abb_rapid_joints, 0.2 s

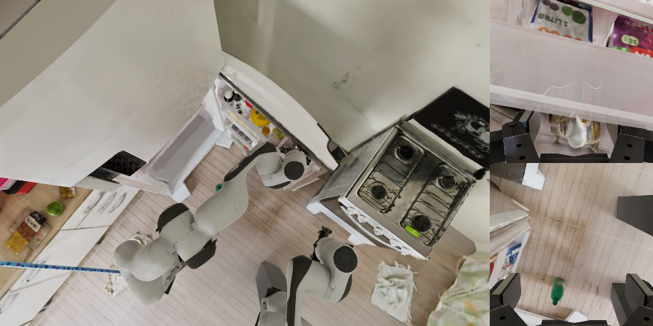R joints 1 -41 1 -153 1 114 46, 337 -293 315, 3 1 -100, -100 0 -3, 85. L joints -35 38 3 -85 19 146 94, 691 -108 195, 44 -4 -90, 10 100 1, 54. Camera 339 8 1475, 17 7 -98, 36 -93 0
T_ROB_R: MoveAbsJ [1.1,-41.1,0.5,-152.8,1.1,113.5,45.8], vmax, fine, tool0;
T_ROB_R: g_MoveTo 85.0;
T_ROB_L: MoveAbsJ [-35.2,38.4,3.1,-85.3,18.6,145.6,94.1], vmax, fine, tool0;
T_ROB_L: g_MoveTo 53.9;

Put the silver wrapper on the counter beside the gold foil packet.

T_ROB_L: MoveAbsJ [-34.9,39.0,3.0,-84.9,18.4,146.3,94.1], vmax, fine, tool0;
T_ROB_L: g_MoveTo 54.3;
